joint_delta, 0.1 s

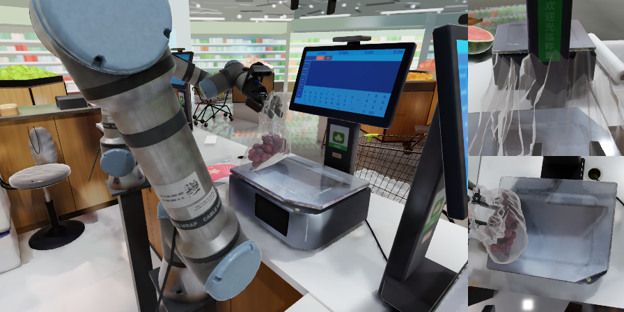R joints -86 -70 -66 -119 103 -4, 305 -379 610, 23 25 -94, 19 -96 -20, 87. L joints -105 -94 -112 -41 28 62, 405 -168 342, -6 -90 -43, -100 5 3, 36. Camera -193 -830 522, 51 79 -35, 84 -55 -1

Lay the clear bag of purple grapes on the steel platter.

R500500500500500500499 L467478548473552474499
